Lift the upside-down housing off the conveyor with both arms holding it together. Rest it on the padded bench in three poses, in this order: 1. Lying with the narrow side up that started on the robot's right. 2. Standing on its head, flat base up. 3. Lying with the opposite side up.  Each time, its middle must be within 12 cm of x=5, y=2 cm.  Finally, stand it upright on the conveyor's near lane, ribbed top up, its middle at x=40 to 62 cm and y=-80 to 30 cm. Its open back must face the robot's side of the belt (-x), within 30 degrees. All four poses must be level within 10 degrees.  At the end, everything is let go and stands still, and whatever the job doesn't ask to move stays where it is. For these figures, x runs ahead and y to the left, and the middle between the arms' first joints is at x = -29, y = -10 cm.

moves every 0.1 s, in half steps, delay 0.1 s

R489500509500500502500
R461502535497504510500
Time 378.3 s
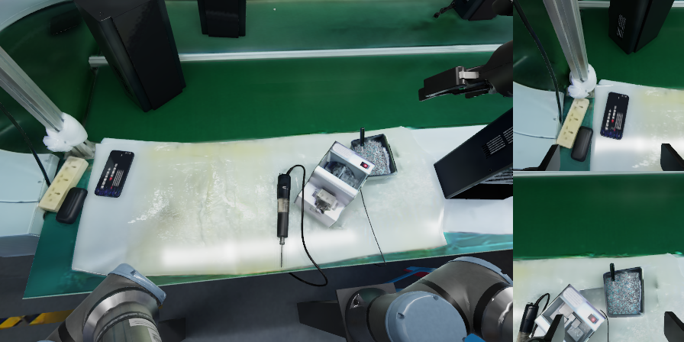C564 R590586338495589546599500511088 L396583313492588547599502514088

R418506574496508522500
R368512618493512536500
R323524657488516549500
R285540686485518559500
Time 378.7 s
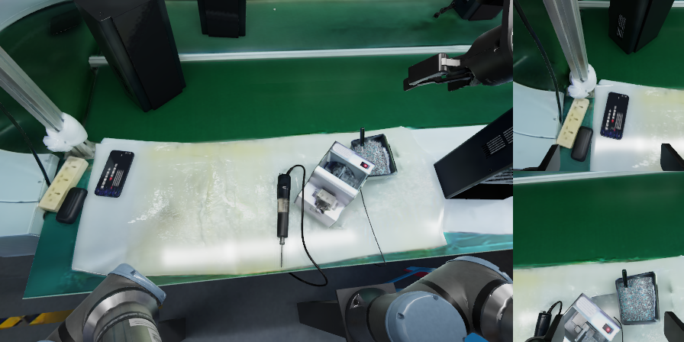C564 R579587347487589545599510508088 L396583313492588547599502514088

R326536651486516547500
R311550660484516551500
R305566661480516553500
R344556626485512541500
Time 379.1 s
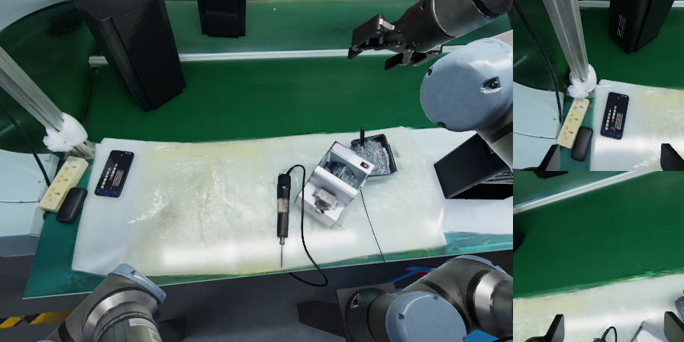C564 R559591365473587541596530500088 L396583313492588547599502514088

R338568628481512543500
R344576618481512541500
R353578609481510539500
R381566587483508533500
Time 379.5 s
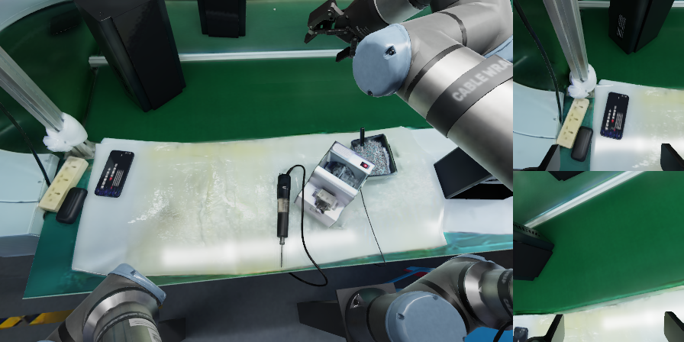C564 R537601383458583536587548491088 L396583313492588547599502514088

R417548558488506523500
R449528534493502513500
R473514518497502508500
R485506509
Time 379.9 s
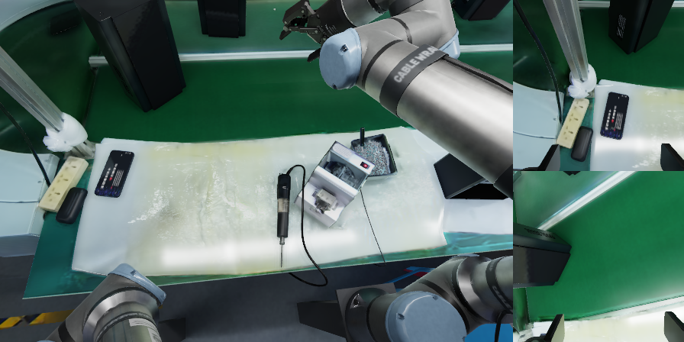C564 R527606389451581533582555487088 L396583313492588547599502514088

R492502505
R496500502
hold
hold
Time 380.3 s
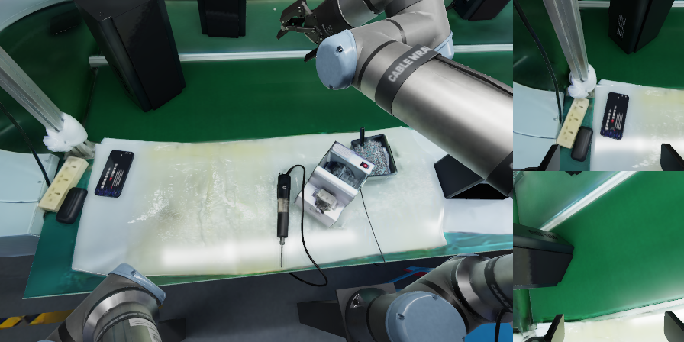C564 R526606390450580533582556487088 L396583313492588547599502514088

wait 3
R498502502 L500502504
R494504506 L499504508500502502500
R487506511498500502494 L499510516502504506494
R483508517498502504494 L500514522501508508494
R476506522497502508489 L500518528503510512489
R470506526497502508489 L499522534503512514489
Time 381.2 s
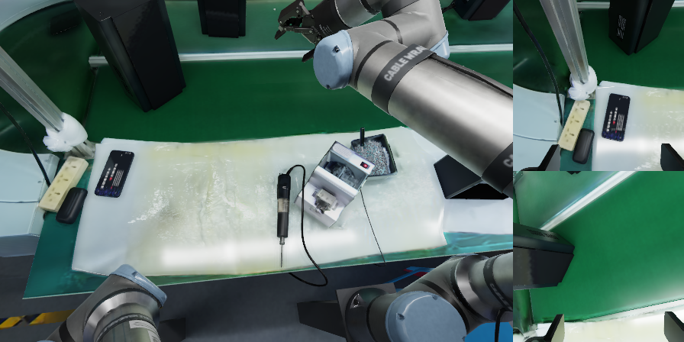C564 R525607391450580532581557486082 L396584315491587548599504512085

R468508530497502510489 L501524538503512514487
R465508531497502510490 L501524540503512514490
R463508531497504510490 L501524540503512514487
R463508531497504510490 L501524540503514516490
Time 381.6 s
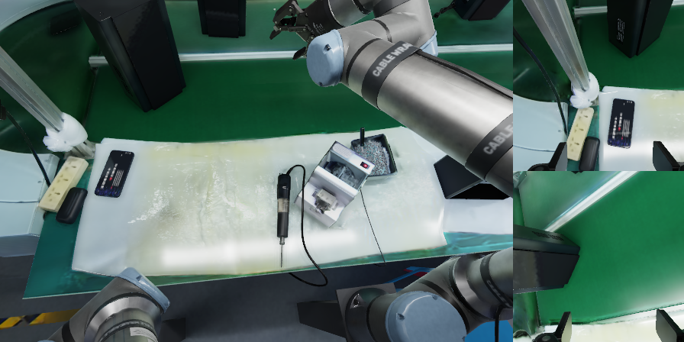C564 R521609395447579532579559484072 L396587319488586549599510507075

R463508531495504510490 L501526542505514516487
R463510531495504510491 L503526542505514516490
R463510531495504510485 L503526542505514516483
R461510531497502510486 L503526542503514516485
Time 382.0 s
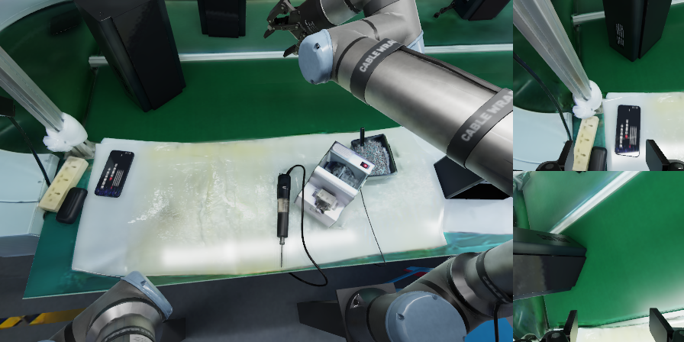C564 R517610398444577531576562482062 L396590324485584551599516502064

R461508533497502510491 L503526542503514516488
R463508531497502510491 L503526542503512516490
R463508531497504510491 L505526542503512516486
R463508531497504510491 L505526542505512516491
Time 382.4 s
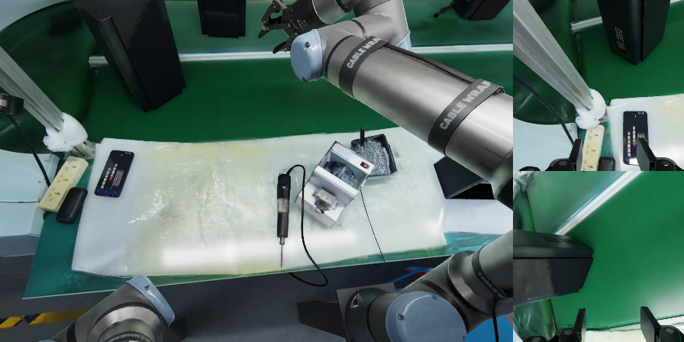C564 R512611402442575531573565480053 L396593329482583553597523497052

R463508533497504512491 L505526542505514516491
R463508531497504510490 L505526540505514514491
R463508531497502510491 L505526540503514514487
R463508531497502510492 L505526542503514516491
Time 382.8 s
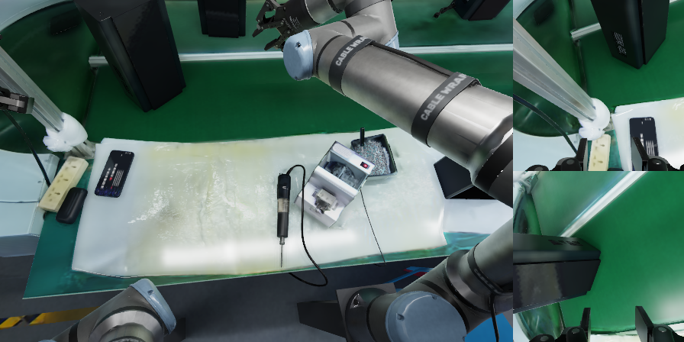C564 R508613405439573531570568478044 L397596334480580556595529492043

R461508531497502510492 L505526542503514516491
R463508531497504510493 L505524542503514516491
R463508531497504510492 L505524542503514516487
R463510531495504510492 L505524542503514516492
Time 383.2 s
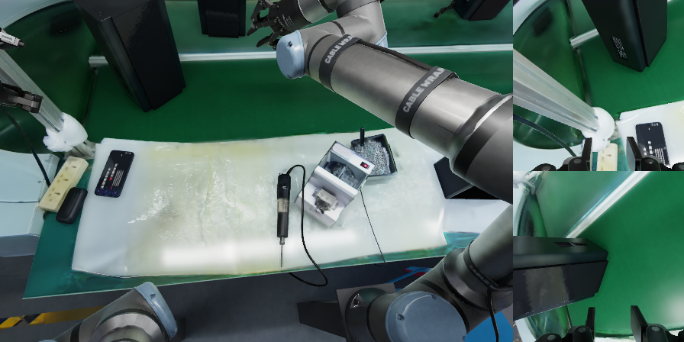C564 R504614409437571530567570476036 L397599339478578558592536487034

R463510533495504510492 L505526542505514516492
R463510531495502510490 L505526540505512516492
R463508531497502510493 L505526540505512516489
R463508531497502512493 L503526540503512516493
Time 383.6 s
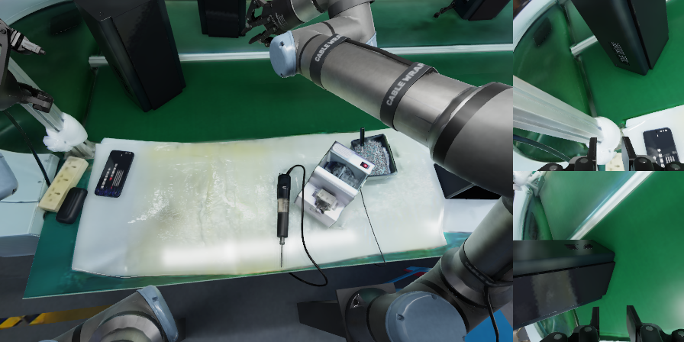C564 R499615413434569530564572474028 L398602344476576560589542483026

R461508533497504512493 L503526542503514516493
R463508531497504510500 L503524540503514514493
R463510531497504510500 L503524540503514514494
R463510531497504510500 L503524540503514514500
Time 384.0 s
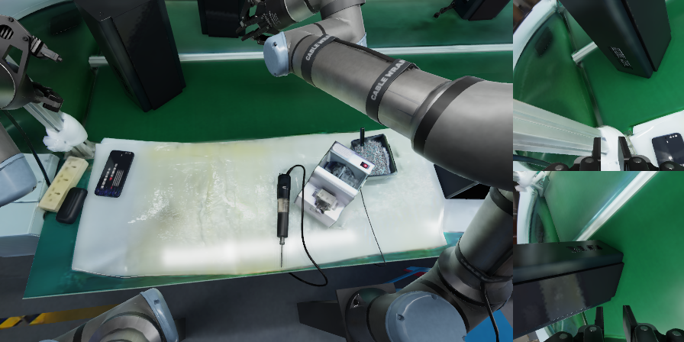C564 R495616416432567530560575472022 L398605349474574563585548479019

R463510531497502510494 L503526540503512516495
R463510531497502510494 L503526542505512516495
R463510531497502510492 L503526542505512516493
R463510531497502510490 L503526542505514516495
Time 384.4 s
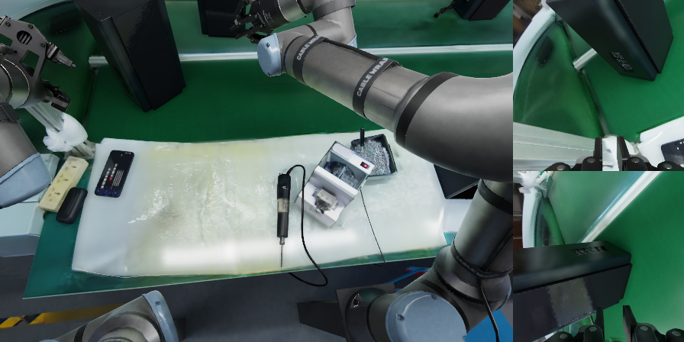C564 R491618420429564530557577471016 L398608354473571565581554475015

R463510531497504510500 L503526542503514516494
R463510531495504510500 L503526540503514516495
R463510531495504510500 L503526540503514516495
R463510531495504510500 L503526540503514516500
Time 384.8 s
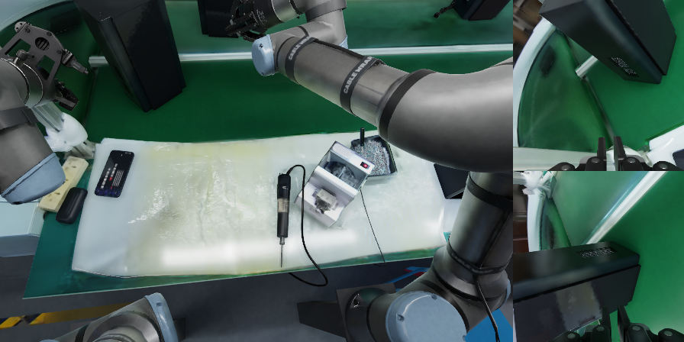C564 R486619423427562530554578469011 L398611359472568568575559471011

R463510531497502510500 L501526540503514516500
R463510531497502510500 L501526542503514516500
R463510531497502510500 L501524542505514516500
R463510531497504510500 L501524542505512516500
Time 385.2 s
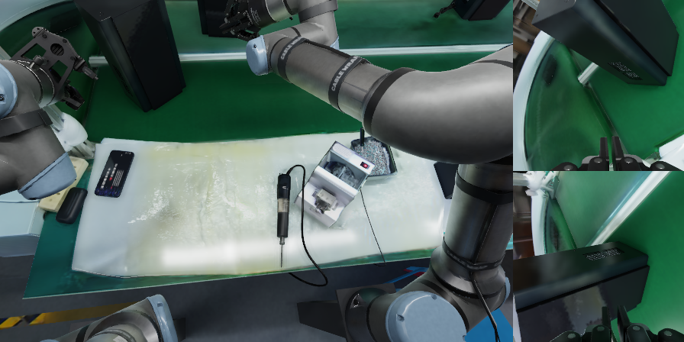C564 R483621427425560530551580467011 L398613363472566570570564468008

R463510531497504510494 L501524540505512514500
R463510531497504510494 L501526540503512514500
R463510531497504510494 L501526540503514516500
R463510531497502510490 L501526540503514516500
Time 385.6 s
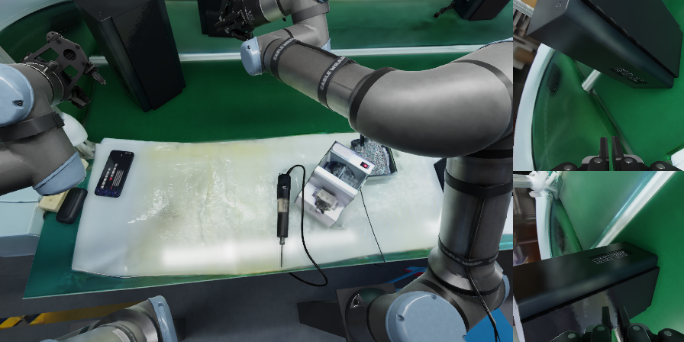C564 R478622431423557530546581465006 L398617369471562573563569466008

R463512531497502510500 L501524542503514516495
R463512531497502510500 L499524542505514516495
R463512531495502510500 L499522542505514516495
R463512531495504510500 L499522542505514516493
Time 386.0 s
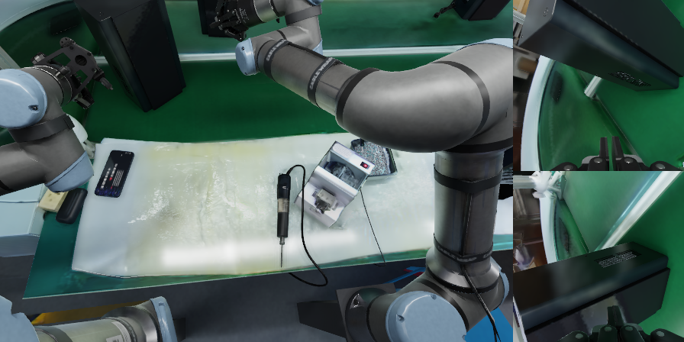C564 R473624434421554530543583463001 L398620374471560575557574463005

R463510531495504510500 L501522542505514516500
R463510531497504510500 L501522542505514516500
R463510531497504510500 L501522544505514516500
R463510531497502510500 L503522544505514516500
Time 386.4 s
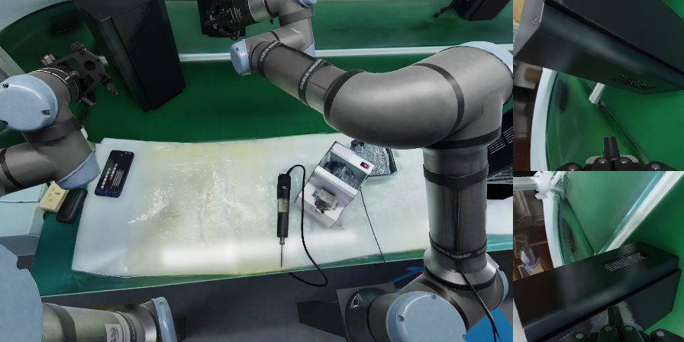C564 R469625438420551531539584461001 L398623378472556578549578461001

R463510531497502510500 L503524544503514516500
R463512531497502510500 L503524542503514516500
R463512531497504510500 L503522542503512514500
R466510529497504510500 L501522540503512514500
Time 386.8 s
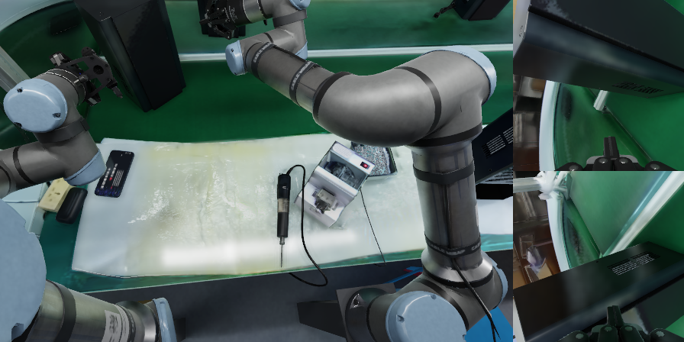C564 R465626442418549531535585460001 L398626384472554580542582460001

R472508524497502508500 L502516532503510512500
R474508522497502508500 L502516530503510510500
R476506520497502508500 L502514528503510510500
R476506520498502506500 L502514528503508510500
